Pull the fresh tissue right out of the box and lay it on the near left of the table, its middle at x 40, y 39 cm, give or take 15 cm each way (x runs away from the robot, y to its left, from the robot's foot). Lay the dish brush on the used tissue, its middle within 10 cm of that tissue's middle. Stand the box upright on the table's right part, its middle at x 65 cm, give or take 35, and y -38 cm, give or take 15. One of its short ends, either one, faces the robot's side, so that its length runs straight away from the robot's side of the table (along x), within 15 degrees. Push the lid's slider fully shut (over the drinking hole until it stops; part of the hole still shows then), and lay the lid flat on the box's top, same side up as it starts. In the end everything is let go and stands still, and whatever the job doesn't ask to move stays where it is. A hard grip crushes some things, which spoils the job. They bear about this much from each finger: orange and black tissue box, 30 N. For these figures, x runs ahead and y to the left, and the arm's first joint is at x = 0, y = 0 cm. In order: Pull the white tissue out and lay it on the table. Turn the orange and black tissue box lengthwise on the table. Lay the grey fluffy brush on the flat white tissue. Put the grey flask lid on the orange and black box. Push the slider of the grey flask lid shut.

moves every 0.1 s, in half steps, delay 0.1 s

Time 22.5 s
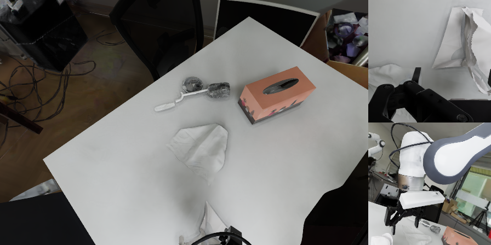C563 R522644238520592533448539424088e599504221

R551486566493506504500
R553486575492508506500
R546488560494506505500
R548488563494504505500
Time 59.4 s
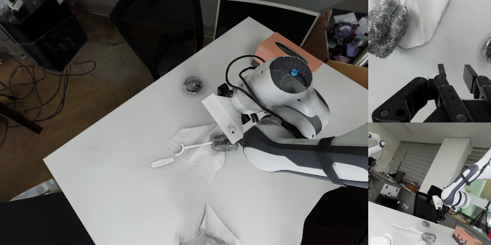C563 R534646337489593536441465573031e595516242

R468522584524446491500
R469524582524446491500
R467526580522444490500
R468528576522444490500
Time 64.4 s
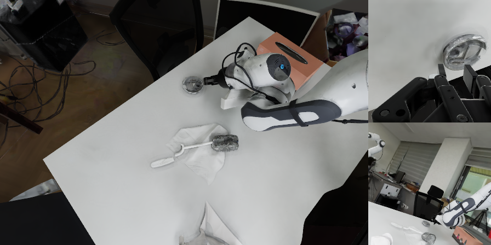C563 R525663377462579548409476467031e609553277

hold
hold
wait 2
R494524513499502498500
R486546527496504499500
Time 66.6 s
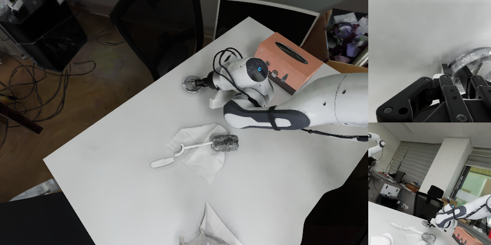C563 R519677385464580547408476469021e609579276

R505506504
R504506501
R504506499500500500479
R503506497498500499479
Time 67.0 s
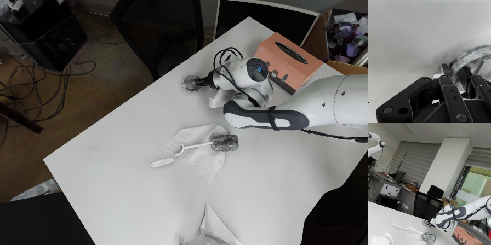C563 R519677386463580548408476469019e609581276

R503508497498500499482
R504508495498500499488
R504508495499498498488
R504508493499498498488
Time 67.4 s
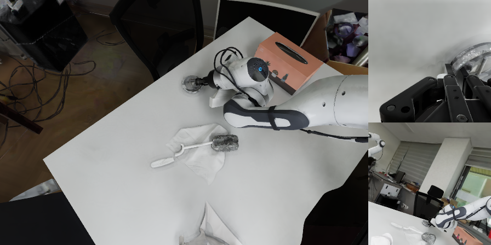C563 R519677387463579548408475470012e609580276

R504508493
R504508493
R504508493
R504508493
R505498491
R507488490
R508472486
R512456483
R518418474
R524382470
R522386475
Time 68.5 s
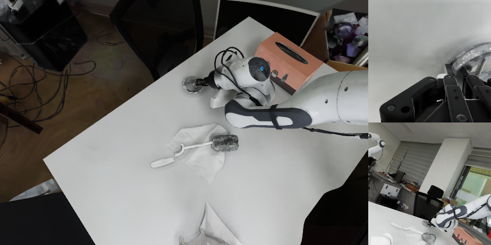C563 R520675385462580547408475469012e609575277

R523406480
R522434482
R519456485
R514466488
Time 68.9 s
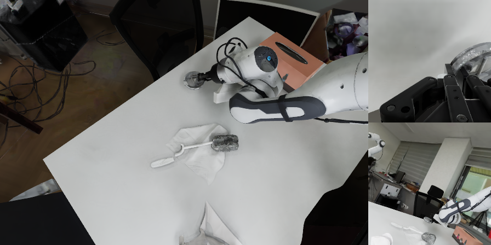C563 R521666384463580547408476468012e609562278

R510472488
R506482487
R505496485
R503506484
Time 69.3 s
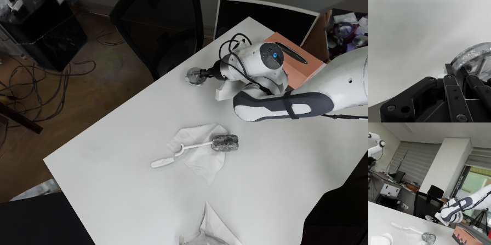C563 R522661384463579548408475469012e609557278

R501512490
R497510495
R496506501
R494502505
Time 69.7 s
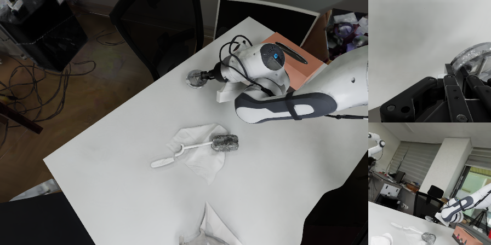C563 R523662382463580547408476469012e609555278

R496500505
R496500505
R496500505
R496500505
R496500505
R496500505
R496502505
R497502503
R497504503
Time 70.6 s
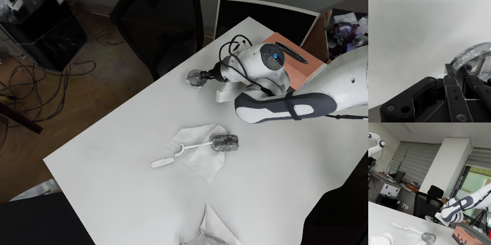C563 R523661382463580547408476469012e609556278

R499504502
R499504502
hold
hold
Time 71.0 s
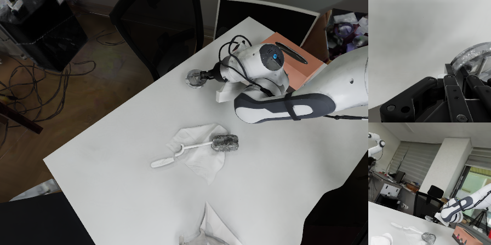C563 R522662382463580547408476469012e609556278

hold
hold
hold
R530480503500516500490
R559458505500532500490
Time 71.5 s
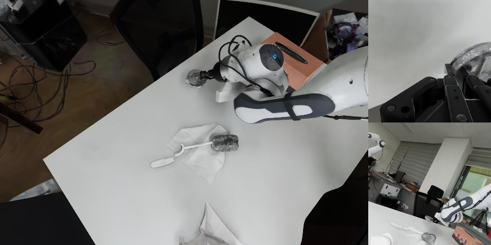C563 R523662383463580548408476470012e608556278

R584438505500544500490
R599422497498550501490
R610418490496552501490
R619420486493554502490
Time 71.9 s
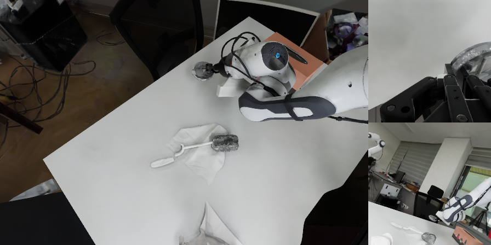C563 R531655387473578556404476487012e604550273

R625434482493554502490
R626450478493552502490
R603468471492542500490
R601478470490542499490
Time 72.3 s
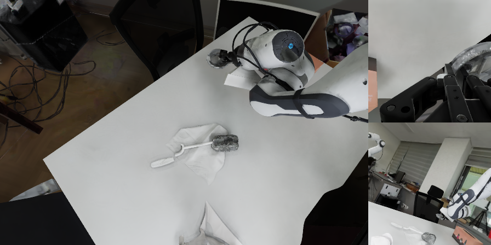C563 R545645390486577562404474510012e599540266

R604482473489544501490
R591486476491538501490
R597488477491538501490
R601490477491540501490
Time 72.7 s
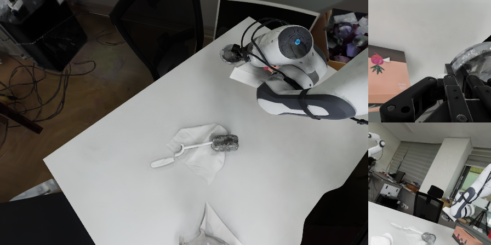C563 R558642390498577564408474528012e596536261

R591492477491536501490
R595492477491538501490
R599492478491542501490
R587492476493538502490
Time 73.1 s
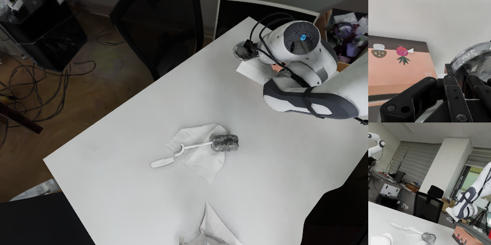C563 R570641392509577563414474544012e595535259

R591492477493538502490
R594496479493542504490
R586498480493536504490
R589498481493538502490
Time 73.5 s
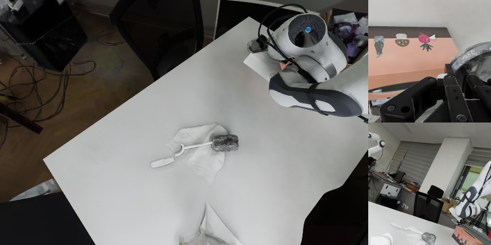C563 R582638392520578560424474559012e593534257

R595500483495540503490
R582502483495536503490
R584502484495538503490
R582504485495538503490
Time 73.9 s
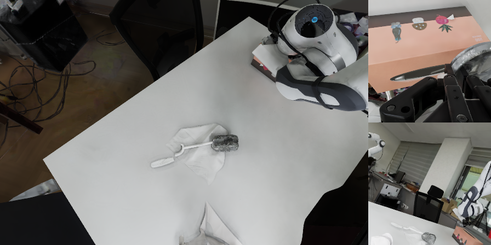C563 R594636393529578556436473572012e593534256

R579504487495536503490
R557506486495526503490
R546508487495522503490
R540510487495520503490
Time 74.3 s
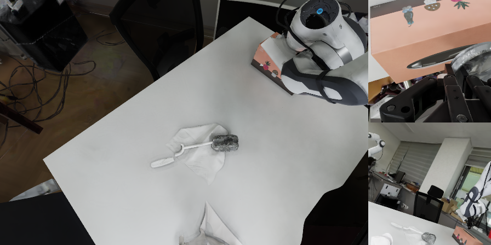C563 R605635393537578551447473580012e594534257

R539510489495520503490
R534508492495518503490
R530508492495516503490
R525510493495514503490
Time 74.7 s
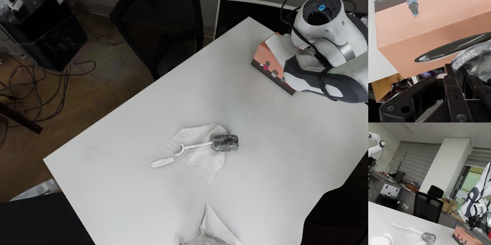C563 R610635393541578548454473584012e594534257

R525510493495514503490
R525512493494512505490
R525512495494512505490
R518512495494510505490
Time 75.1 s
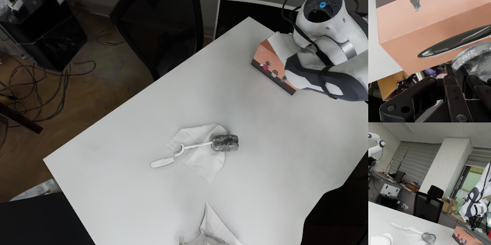C563 R613634393543578546458473586012e594535257

R514512494494508505490
R508512494494506505490
R506512494495504503490
R506514494493504502490
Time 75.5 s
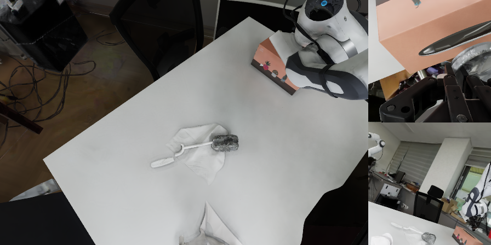C563 R614634393544578545459472587012e594535258

R507514492493504502490
R506512495495504503490
R503508497
R501506498
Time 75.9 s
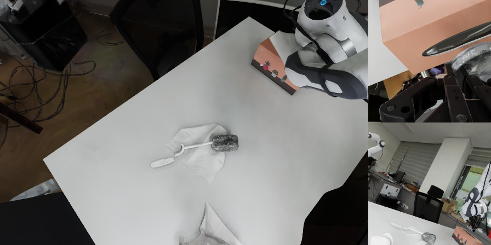C563 R615635392545578543461473588012e594535258

R496504499
R494502498
R496502499
hold
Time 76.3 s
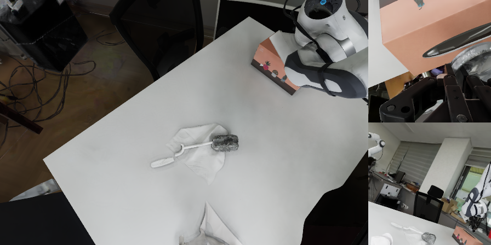C563 R615636392544579542462474589012e594535259

hold
hold
hold
hold
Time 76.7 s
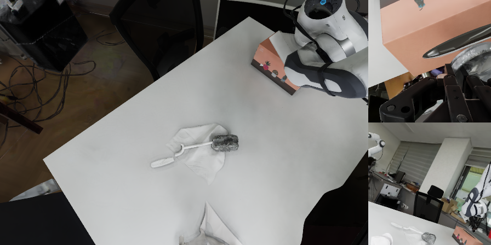C563 R615636392544579542462474589012e594536259

hold
R499526498501496502490
R501550496503492503490
R502550499504492501490
R506550500506494500490
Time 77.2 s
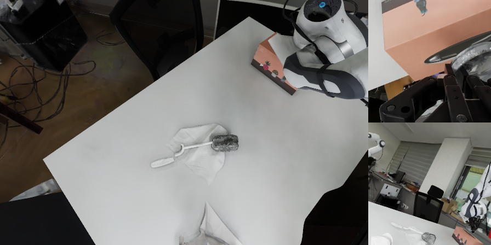C563 R614639392543580542461475588012e594536259

R508546502506496500490
R506532502506498500490
R505518504
R505506506506498500514
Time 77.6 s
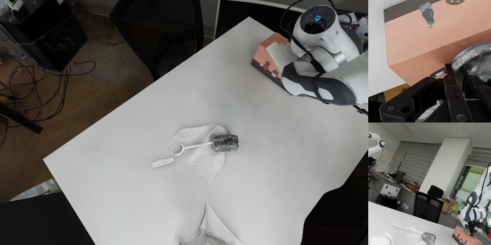C563 R615646391542580543459475588012e594539260

R502502507506498500513
R502500507506498500513
R505502506
R505502504
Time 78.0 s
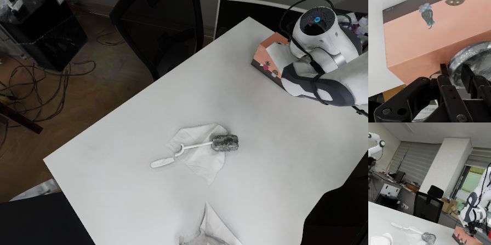C563 R614646392542580544459474587025e594540261

R506504500
R505502497
R503500497
R503500497
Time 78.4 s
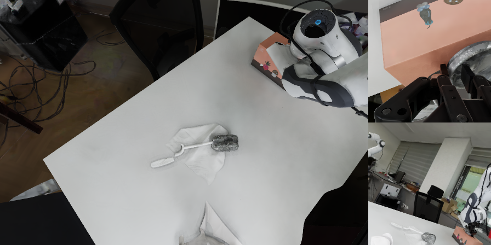C563 R615646392541579545458473586025e594540261

R503500497
R503500497
R501486496500502500511
R501472496500502500511
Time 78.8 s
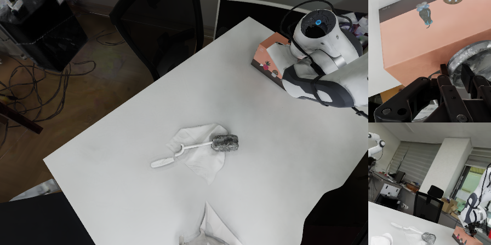C563 R615646392541579545458472586026e594540261

R498474499487500509540
R494478500475496520534
R491484501464494529533
R487484509455492537524
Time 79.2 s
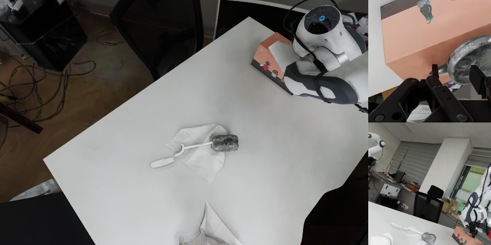C563 R616646392540581542460474588052e597538262

R483476516454490540514
R478474518454488540505
R474474517456486541500
R470480516456486541500
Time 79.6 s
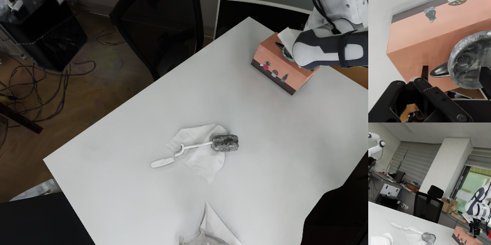C563 R617646393525594525462486591071e609532271

R471484514456486541500
R472486517459486540500
R478488518470488529500
R483494520484490518500
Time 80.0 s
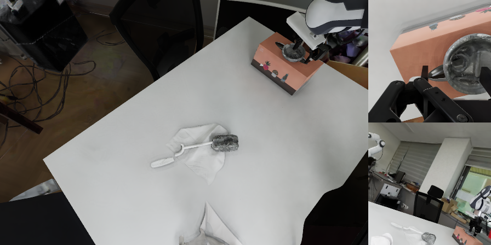C563 R615644393506600506461497592071e621533279

R483500514491492510500
R481502507494492506500
R482498503494492505500
R489494503494494505500
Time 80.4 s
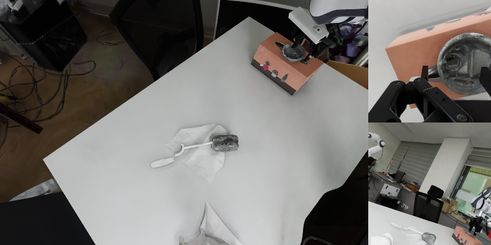C563 R614644395502600502459499591071e625536282

R494492505496494505500
R498492506
R503496503
hold
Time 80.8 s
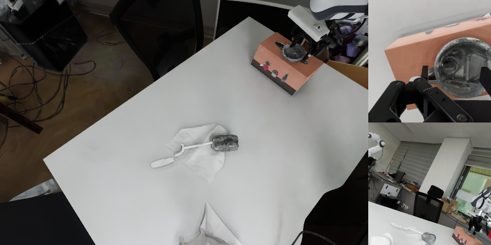C563 R613643395500600500457500590071e625537282

hold
R497502497
R497502497
hold
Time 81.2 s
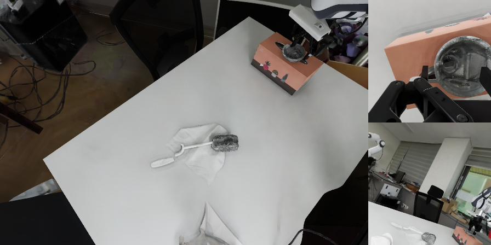C563 R613643395499600500457500590071e626537283

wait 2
R499510498
R497520495
R497530495
R499536498
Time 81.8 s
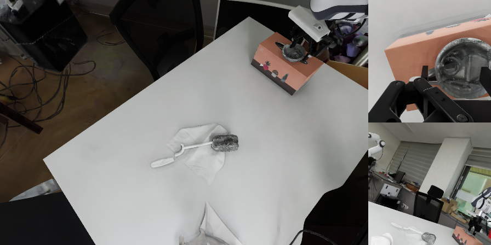C563 R613645395499600499456500590071e626538283

R499528502
R498518506
R502516501502502499489
R503514497502502499489
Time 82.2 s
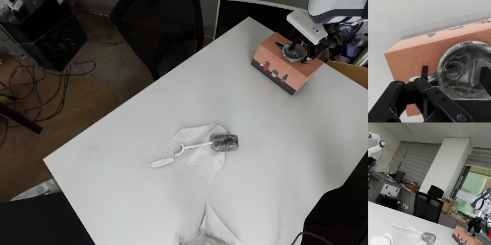C563 R612647394499600499456501590070e626539283

R505514489502502499482
R510516482501502498490
R511516476501502498482
R513520471499502498490
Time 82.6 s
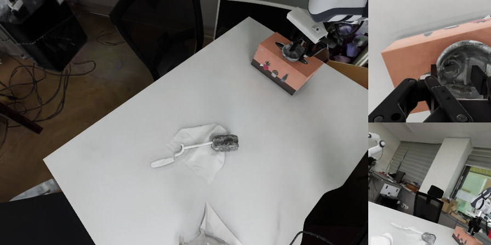C563 R612645395499600500457499590049e626538283

R514520467499502498482
R514522467501500498490
R515522465499500498482
R515524465501500498490
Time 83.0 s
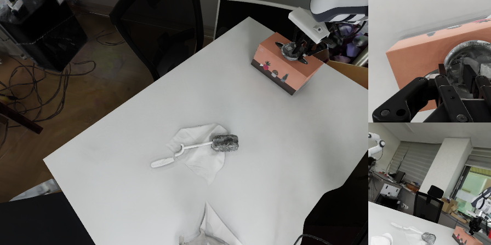C563 R613645394499600500457499590029e625536282

R514524467499500498492
R513526472
R513514472
R513504472
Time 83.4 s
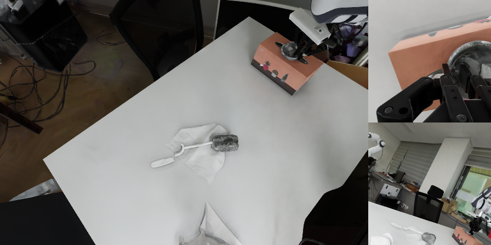C563 R613645393499600501457499590020e625535281

R513494472
R513484472
R512466474499500498520
R511446476499500498520
R512414474499500498540
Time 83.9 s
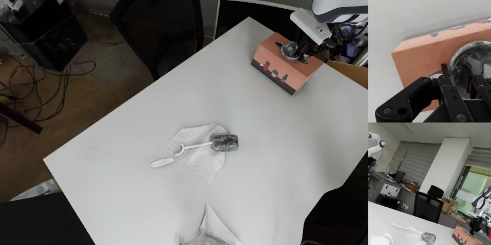C563 R613644393499600500457499590028e625533281

R514390469499500498540
R515374457499500496540
R518368447497500495537
R518406447497500495527
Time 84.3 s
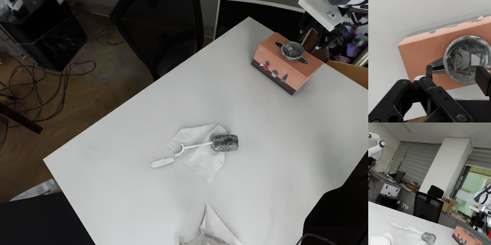C563 R613630392498600501457498590066e626527278

R518444453497500495518
R518480462497500495508
R518498470497500495500
R518502476498500493500
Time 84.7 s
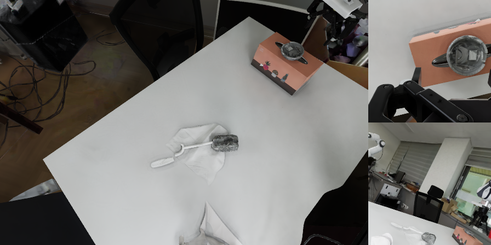C563 R613620389497600501457498590088e626519274

R517498480498500493500
R511494485
R507492490
R504492495
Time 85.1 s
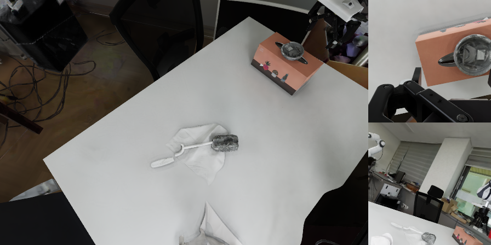C563 R615621387500600499456500590088e626518273

R502496499
hold
R501504504
R498504506
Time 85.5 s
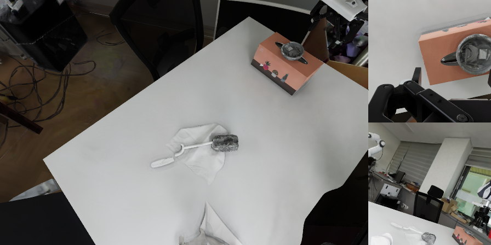C563 R615620386500600499456501590088e626517272

R498504506
R498502508
R498502506
R498504506
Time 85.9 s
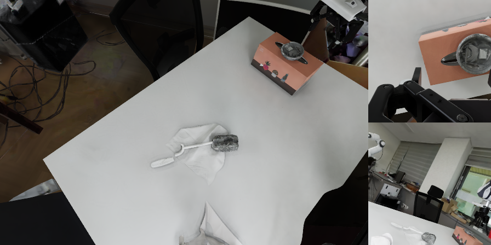C563 R615620386500600499457501590088e626517272

R498504506
R499504504
R499504504
R499504504
R499502504
R499502504
R499500504
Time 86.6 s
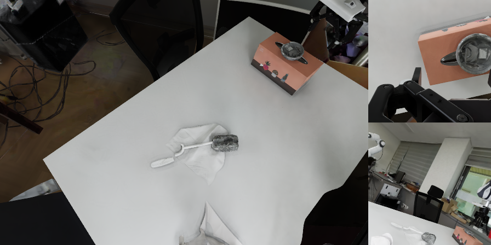C563 R615620386500600500457500590088e626517272

R499498504
R499498504
hold
hold
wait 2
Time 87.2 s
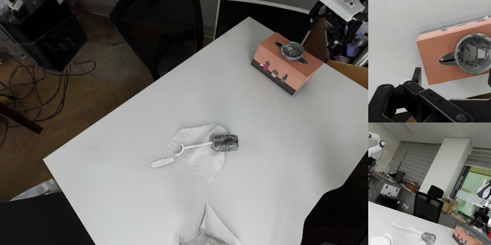C563 R615620386500600500457500590088e626517272

done
